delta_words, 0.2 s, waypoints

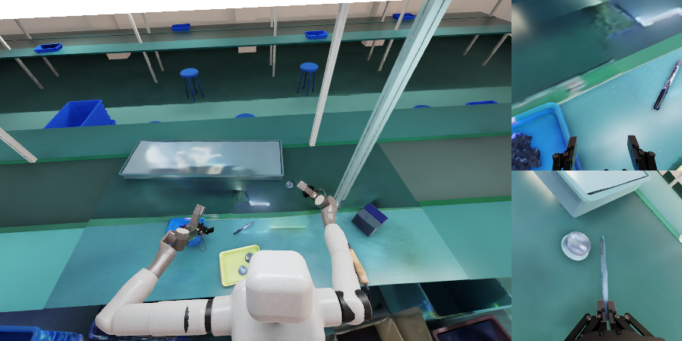R 303 1158 841, -23 55 80, 66 -52 54, 3. L -306 1087 533, 26 76 59, 92 0 -39, 63. Camera 1219, -2 75 66, 100 3 0

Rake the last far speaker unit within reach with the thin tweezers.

R up 1 away 4 tipaway 0 close 3 L right 0 tipaway 0 close 1
